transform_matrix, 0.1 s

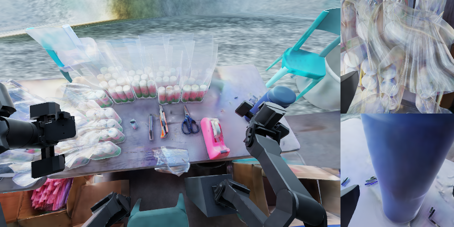R 289 -418 131, 57 -67 -47, -76 -64 0, 86. L 223 318 236, 21 8 -97, -96 -17 -22, 86. Camera 81 4 635, 44 -5 -89, -10 -99 0
right matrix: 0.305 -0.764 0.568 0.289 -0.363 -0.645 -0.673 -0.418 0.880 -0.001 -0.474 0.131; gripper: 0.086
left matrix: 0.181 -0.961 0.210 0.223 -0.983 -0.168 0.079 0.318 -0.041 -0.221 -0.974 0.236; gripper: 0.086

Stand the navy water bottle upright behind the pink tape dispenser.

right matrix: 0.287 -0.764 0.577 0.294 -0.343 -0.645 -0.683 -0.423 0.894 -0.001 -0.447 0.118
left matrix: 0.181 -0.961 0.210 0.223 -0.983 -0.168 0.080 0.318 -0.041 -0.221 -0.974 0.236
